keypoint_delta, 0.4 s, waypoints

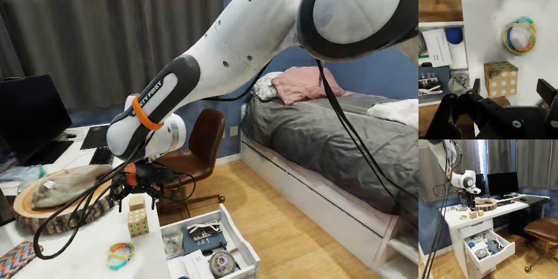R -230 433 483, -17 98 -12, -93 -20 -30, 88. Camera 524, -1 39 92, 100 2 0

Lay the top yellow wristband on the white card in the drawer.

R471507473526490456517505481
